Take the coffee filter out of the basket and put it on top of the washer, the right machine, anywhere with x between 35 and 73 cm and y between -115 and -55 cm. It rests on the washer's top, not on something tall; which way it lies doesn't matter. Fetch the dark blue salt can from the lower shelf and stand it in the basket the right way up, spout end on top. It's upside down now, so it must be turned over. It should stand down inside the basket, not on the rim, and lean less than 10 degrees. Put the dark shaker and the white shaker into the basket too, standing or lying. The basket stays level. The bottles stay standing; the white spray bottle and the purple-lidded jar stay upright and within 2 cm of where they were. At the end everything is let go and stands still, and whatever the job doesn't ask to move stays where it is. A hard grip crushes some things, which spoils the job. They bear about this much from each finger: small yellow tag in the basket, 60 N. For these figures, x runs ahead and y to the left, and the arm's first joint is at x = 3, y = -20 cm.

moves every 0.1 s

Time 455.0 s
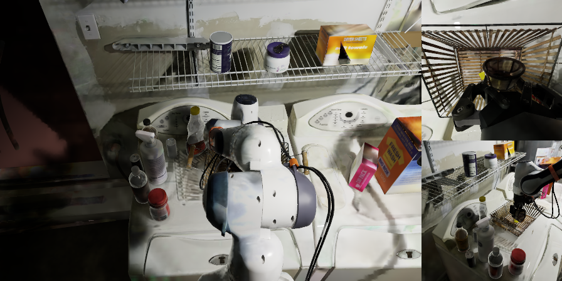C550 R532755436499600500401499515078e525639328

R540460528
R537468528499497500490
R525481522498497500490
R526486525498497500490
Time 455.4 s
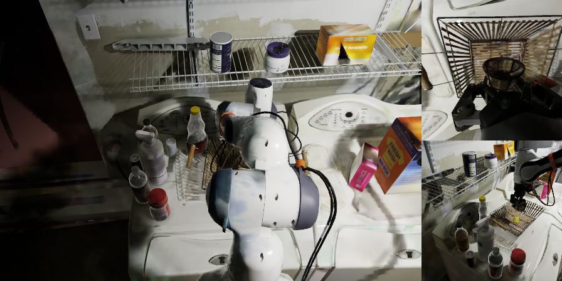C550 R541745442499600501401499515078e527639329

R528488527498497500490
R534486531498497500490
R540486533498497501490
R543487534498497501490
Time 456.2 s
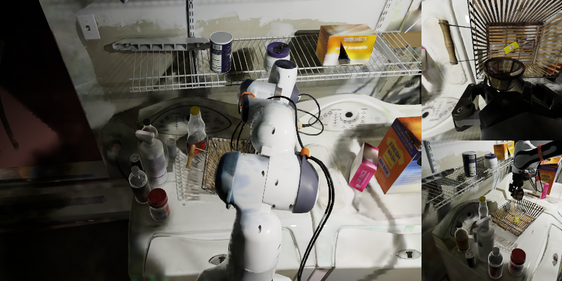C550 R563739457499600501401499515078e531645343

R533497525498497500490
R534498525498496500490
R536497525498496500490
R541496527498497501490
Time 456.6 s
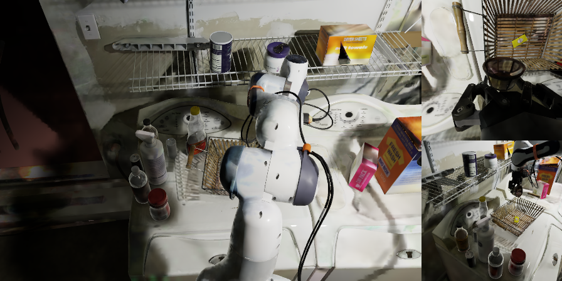C550 R571739462499600501401499514078e534648349

R547500526498497501490
R550505524498497500490
R547508521498497500490
R545513516498497500490
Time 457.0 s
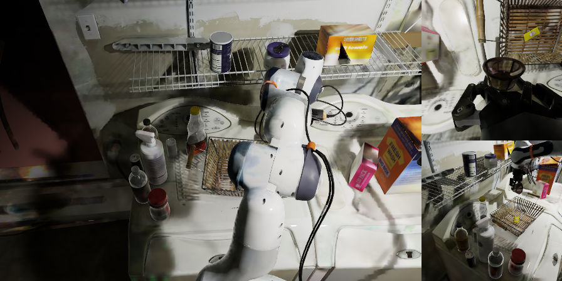C550 R584739467499600500401499515078e539654357

R544517511498497500490
R542517508499497500490
R541520503499496500490
R541522500499496499490
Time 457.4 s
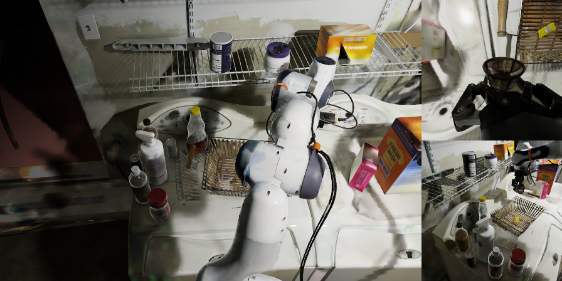C550 R597746468498600499401498515078e544661362

R542524498499497499490
R531517501500497499490
R531519501500497499490
R533520501500496499490
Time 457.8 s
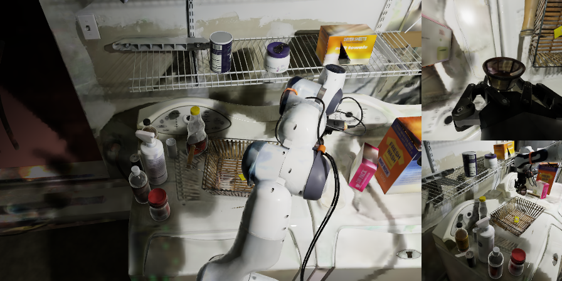C550 R607753466498600499401498515078e549664364

R537523500500496499490
R539528499501497499490
R537528500501497499490
R532526501500497499490
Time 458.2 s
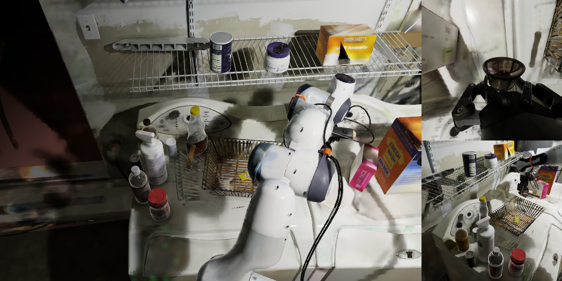C550 R616762463497600499401498515078e553668366

R523517503500496499490
R517514505500496498490
R513511506500496498490
R511511505500496498490
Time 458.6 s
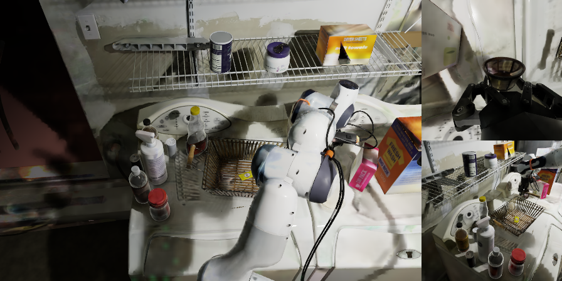C550 R620767463498600499401498515078e555672367

R511510505500496499490
R511508504500496499490
R510508505501497499490
R509508505501497499490
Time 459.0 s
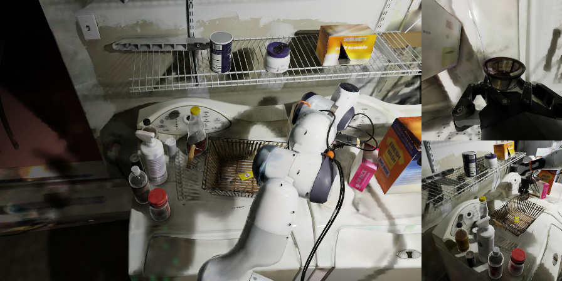C550 R622770462498600499401498515078e556673368

R507508505501496499490
R506507505500496499490
R505507504500496499490
R505506504500496499490
R505506504500496499490
R505506504500496499490
R505506504500496499490
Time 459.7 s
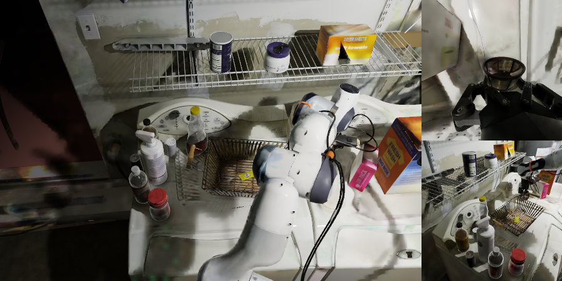C550 R622771463497600499401498515078e556674368

R505506504500496499490
R505506504500497498490
R505506503
R504506502
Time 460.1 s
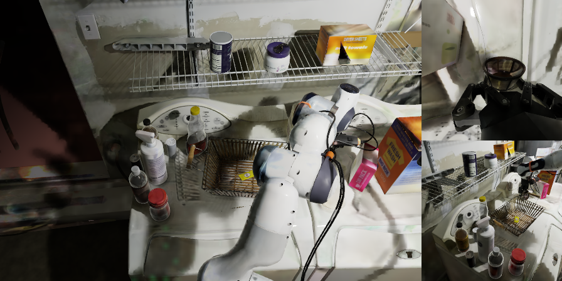C550 R623771463498600500401498512078e556674368

R503506501
R502506501
R502506500
R502506500
R501506500499500499514
